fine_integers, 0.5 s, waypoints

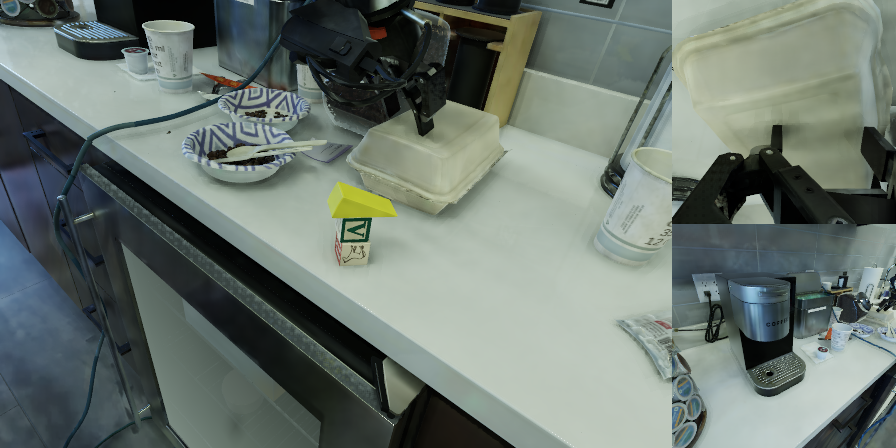R 700 -394 92, 47 -11 -88, 25 97 1, 62. Camera 206 -681 299, 65 51 -57, 66 -74 9
69988,-39431,9203,3315,26193,-761,6223

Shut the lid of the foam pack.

69525,-38809,10289,3450,25982,-884,6213
